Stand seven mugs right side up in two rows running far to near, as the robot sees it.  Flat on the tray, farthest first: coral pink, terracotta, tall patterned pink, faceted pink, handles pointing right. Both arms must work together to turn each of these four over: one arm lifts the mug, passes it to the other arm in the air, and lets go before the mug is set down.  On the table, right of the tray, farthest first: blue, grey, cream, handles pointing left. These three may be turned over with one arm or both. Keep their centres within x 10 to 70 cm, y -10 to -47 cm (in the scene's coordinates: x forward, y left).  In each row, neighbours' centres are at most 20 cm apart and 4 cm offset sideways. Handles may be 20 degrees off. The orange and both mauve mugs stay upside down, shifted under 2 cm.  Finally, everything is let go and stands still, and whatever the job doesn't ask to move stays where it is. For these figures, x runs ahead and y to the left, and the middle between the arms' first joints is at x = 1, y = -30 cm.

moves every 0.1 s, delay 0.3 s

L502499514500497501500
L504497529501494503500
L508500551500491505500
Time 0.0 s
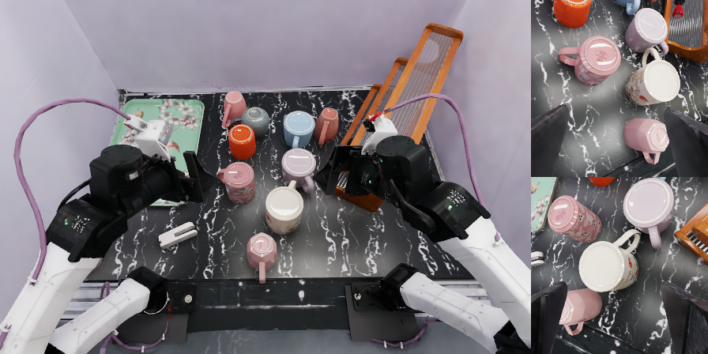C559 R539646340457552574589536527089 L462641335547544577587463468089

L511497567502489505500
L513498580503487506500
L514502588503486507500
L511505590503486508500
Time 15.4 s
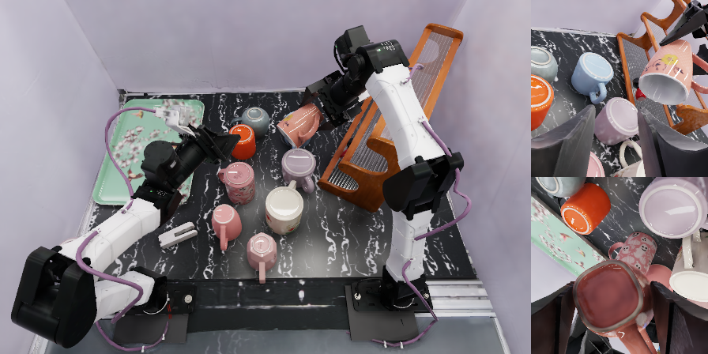C559 R527654385461588526548544424068 L477649370558495581566445449040

R452487477472499538490 L504488496506504499500
R457489473470498532490 L504488496506504499500
R466486474475497525490 L504488496506504499500
R472486477479496520490 L503489497506504499500
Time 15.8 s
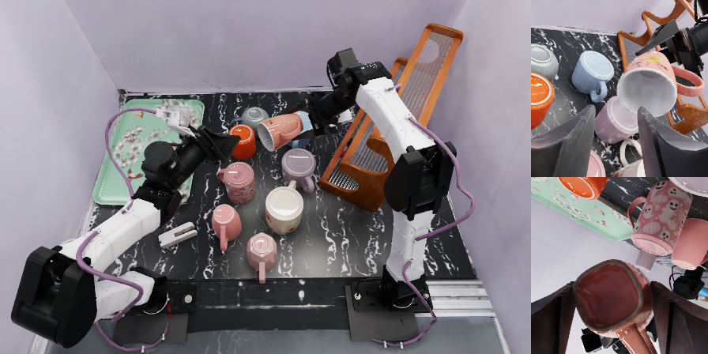C559 R514662382435576507530535411068 L477649370558495581566445449040

R482489484487497513490 L502491498505503499500
R490491491493497509490 L501495499503501500500
R493490493496497507490
R493488494497497507490
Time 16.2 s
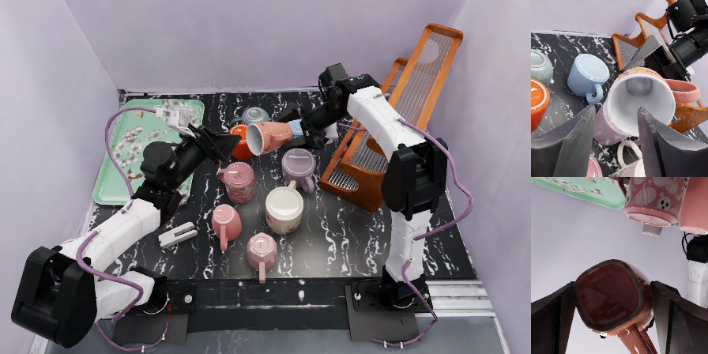C559 R508663376427568495527522406068 L478647369561492579564446445040

R493488494496497508490
R492488494497497508490
R492488494497497508490
R493488494497497508490
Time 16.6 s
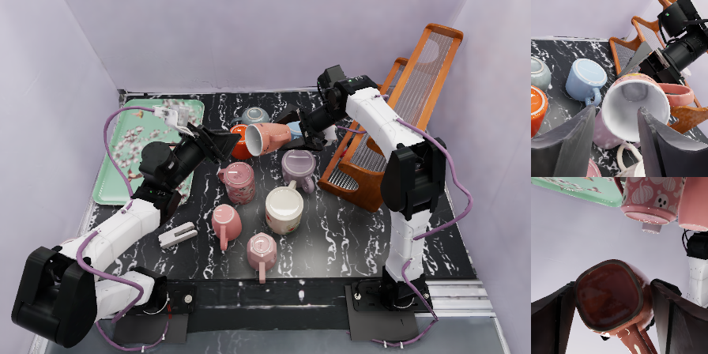C559 R508663376426567494527520406068 L478646369561490578564448443040

R493488494497497507490
R493489495497498507490
R494489496498498506490
R496490497498499504490
R498492498
R499495500
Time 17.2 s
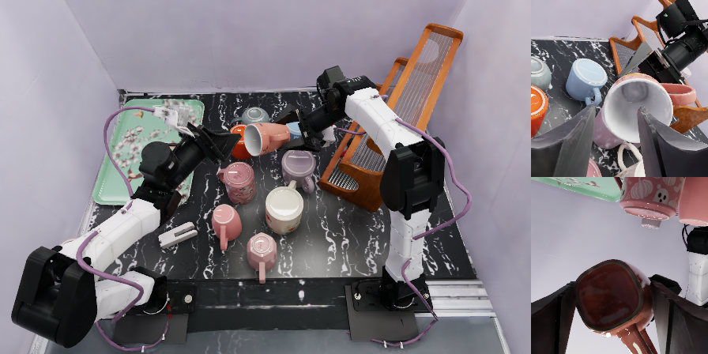C559 R506662375424564491527519406068 L478646369561490578564448443040

R500497501
R500498501
hold
hold
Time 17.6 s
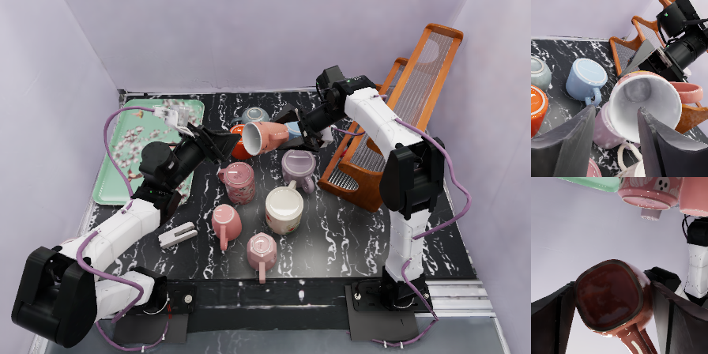C559 R506661374422562490528519406068 L478646369561490578564448443040

hold
hold
L505497505503501498500
L511494510507502497500
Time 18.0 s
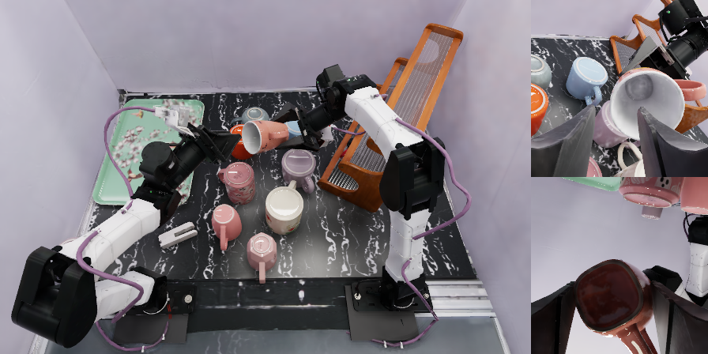C559 R506660374422562490527519406068 L478646369561491578564448444040

L518500516507502496500
L524501519507503496500
L523498516506502496500
L521493513506500497500
L515483509506500497500
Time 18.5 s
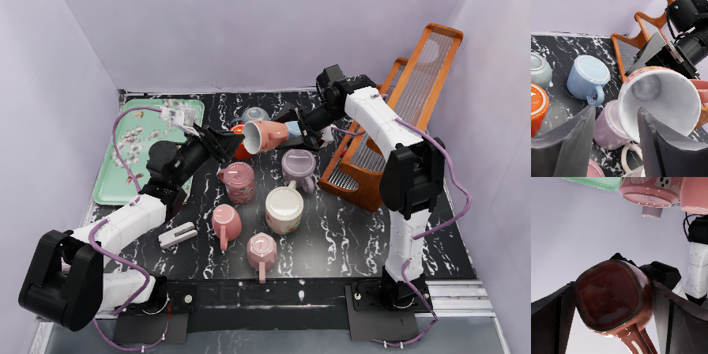C559 R506660374422562490527519406068 L481651372562492578564447444040

L512482506505501497500
L507482504505501497500
L505482504505501498500
L505482503505501497460
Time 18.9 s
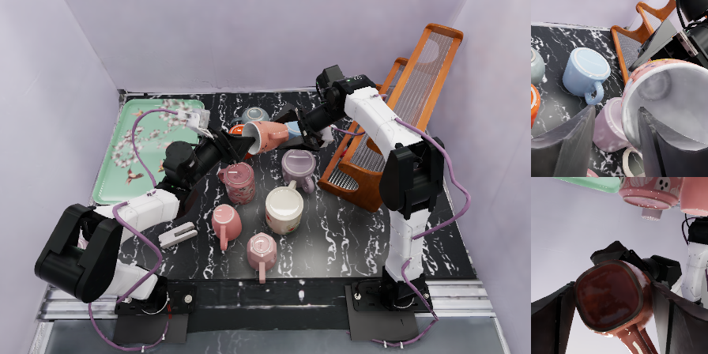C559 R506661374423562490527518405068 L486657375563493577563446444040

L505481503505501497460
L504484503504501498475
R500498498 L502487503504501500492
R501501499 L502481502506501498492
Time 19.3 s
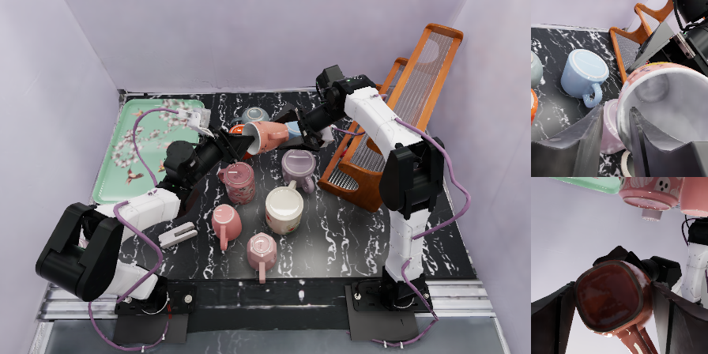C559 R506661375423563491527519406068 L487656375563492578562445444008

R502505498499500498490 L502475501508501497492
R503509498498500497521 L501470500510501496492
R504512498498500496521 L501464500512501495492
R515505493495498495520 L501464500512501495492
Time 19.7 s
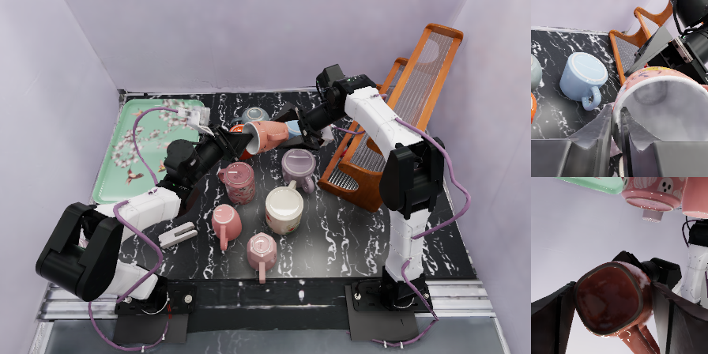C559 R506661375423563491527520406068 L487655376562492578562445444008

R526500489494497493500 L501465500510501493494
R540493488497494489500 L492468492506503495494
R552495489500493485500 L484472484503504497494
R548507499514488473500 L466473480499503501494
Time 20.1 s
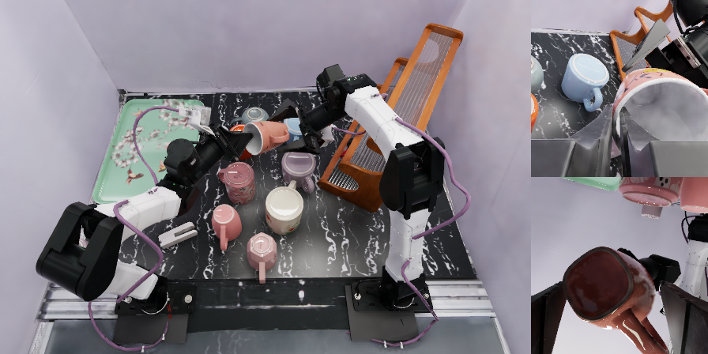C559 R506659374422562489528518406088 L487655376563491577563447443007

R540520505527484461500 L450472477498499504494
R510530504534483455500 L437473491495492511494
R487536500535484452500 L431479506492487517494
R465536489535485455500 L433483525488484522494
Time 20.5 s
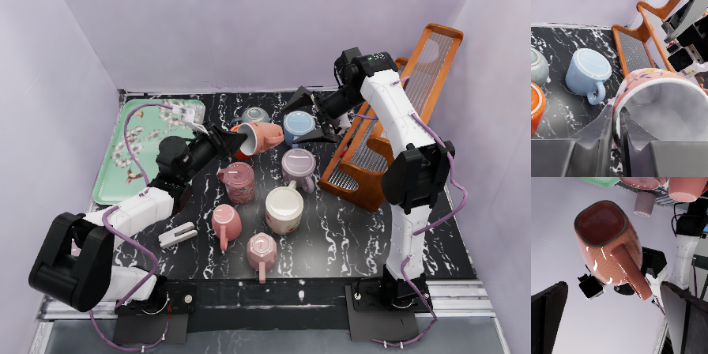C559 R516649374427568492534525409088 L481653374563496577564448444007

R455528488538485459500 L435481537487483524494
R454528484539483464500 L440486540485485525494
R456524482540482468500 L440495542482486525494
R461530480539478469500 L441507539479489525494
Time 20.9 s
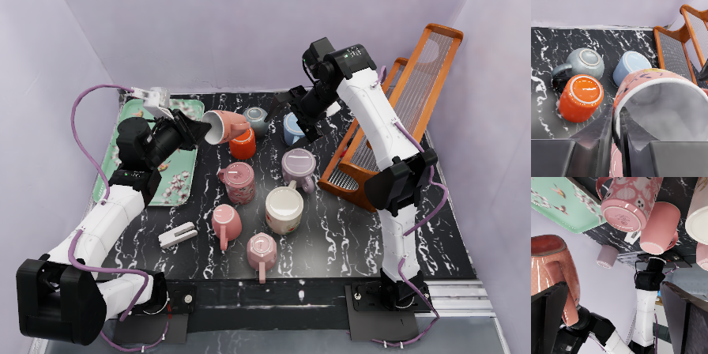C559 R503654367457590506565535433088 L456644381547513587583459462007

R466535478538475469500 L440513536478491524494
R473541481537472469500 L442520531477494523494
R478545485536471468500 L444525527476496521494
R485544491534473469500 L446534522475499520494
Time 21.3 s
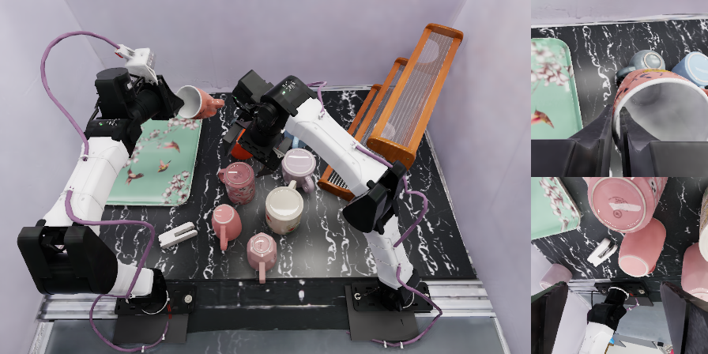C559 R485661352472594520585534460088 L440643395532537587594474477007

R488544495532475470500 L448541518474501519494
R495542501526482474500 L450551514475504516494
R500537506521486477500 L452558511476505514494
R505527512515493484500 L460555512483504510494
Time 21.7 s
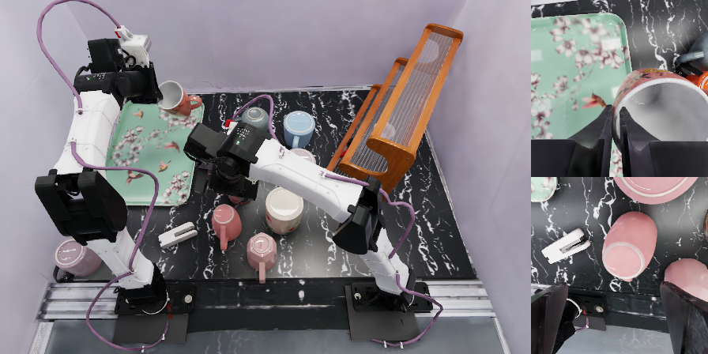C559 R474669337481592535598520498088 L422652408518562576598491485007

R507519515511498489500 L467549516491503508494
R509514519510501492500 L483531515500500503494
R509513520511502492500 L494514515508498500494
R509513520511502492500 L502501509509497498494
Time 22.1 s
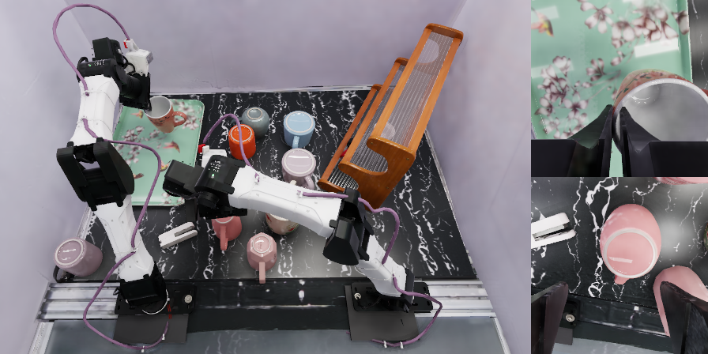C559 R470677330487590541598507516088 L406676415510582556598501482007

R509513520511502492500 L505496501506497497494
R510513521511502492500 L505480500506497497494
R510513521511502492500 L504472502508497497494
R509511519510502493500 L505472501507498497494
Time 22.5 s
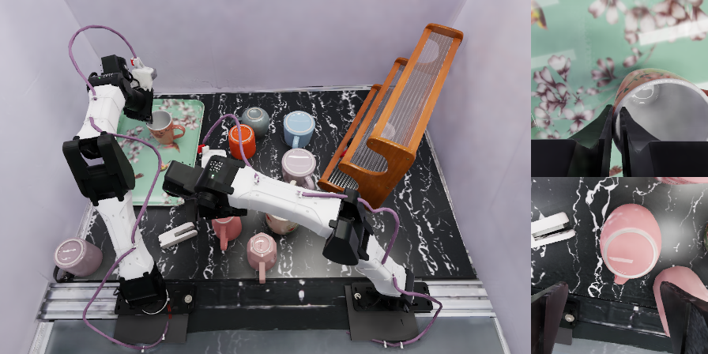C559 R470677330486590541598507516088 L404689415509584553598501482007

R507506517509501494500 L505473501507498497494
R505503514508501496500 L505472500507498497494
R505500512506501497500 L504472500507498497494
R504499508504501498500 L504473500506498498494
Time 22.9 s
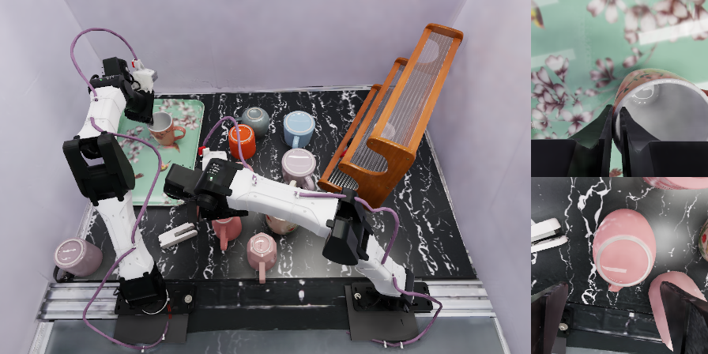C559 R471680332490589543599503516088 L404689416509584554598501482007

R503498505 L504476502506499498494
R502498503 L503484502504499498494
R501499501 L503494502
L502503501
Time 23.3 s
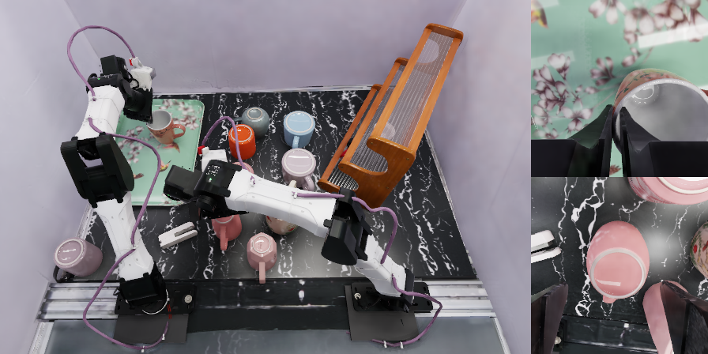C559 R472680334493587549599499516088 L404683415508582557599501484007

L501505500
L500505500
L500505500
L500505500
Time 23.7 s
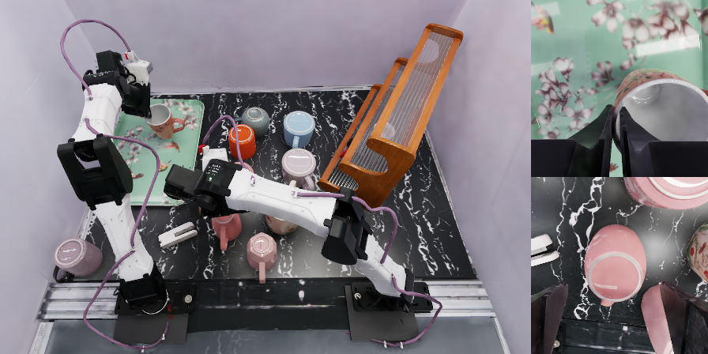C559 R472680335493587549599499516088 L405681416509580560599500485007

L500505500
L500505500
L500505500
L500505500
L500505500
R495508503500501503500 L497512498497494500494
R489516506501502506500 L495519496495487500494
R490529506501503506500 L494524493492482500494
R492536505501503505500 L493529491490479500494
R493529503501502505500 L494528494492484501494
R493518503502502506500 L495529496494490501494
R492512503502502506500 L497527495495495502494
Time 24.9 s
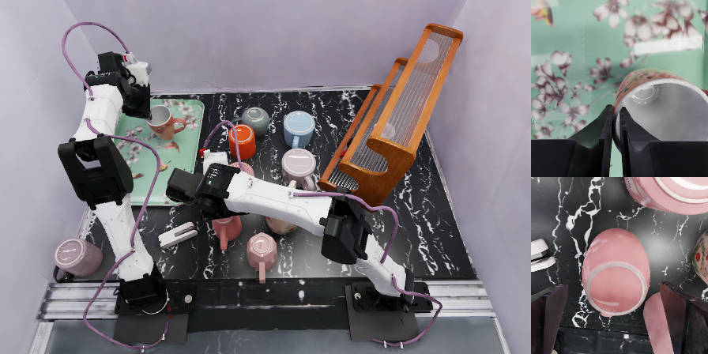C559 R472689336495587549599497515088 L405683415504582558600498495007

R494512502501502505500 L498524496496499502494
R498509501501502503500 L498518498497499502494
R501508500500502501500 L497514499
R502505500 L497511500499499502534
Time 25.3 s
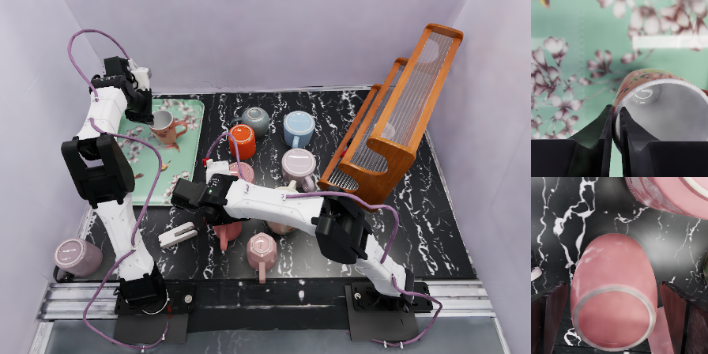C559 R472696336494587549599498515088 L405688414502584554600497501007

R501503500 L497511499499499502534
R501503500500502502460 L497511498498499502528
R501503500500502502460 L498513495496499502500
R501502500500502502460 L500503486492500501500
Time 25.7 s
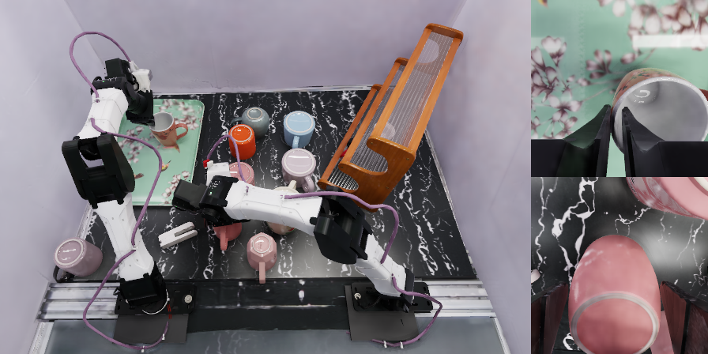C559 R472697336494587549599498515088 L405688415501583555600498501038

R501501500500502501460 L501494480489500500500
R500498501501502502460 L503473485493497498500
R499495502501502503490 L504455494499494495500
R505482500501502500490 L508435508515488487500
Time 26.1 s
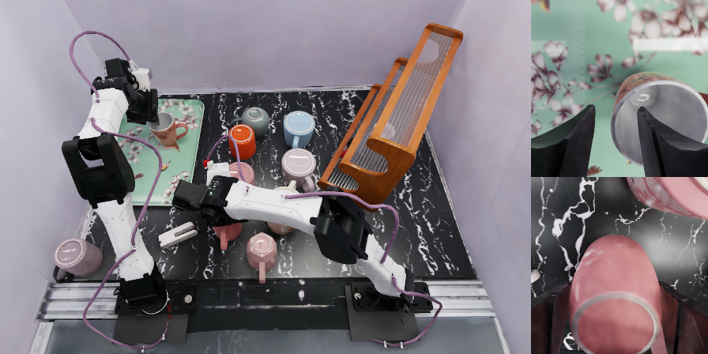C559 R472697336494587549599498515078 L405687414502584554600497501039

R511469498500502497490 L513422518528483478500
R508450496497504502490 L521424512535482471500
R501431495495505508490 L525416508542482468500
R482416500488510528490 L529423499541485467500
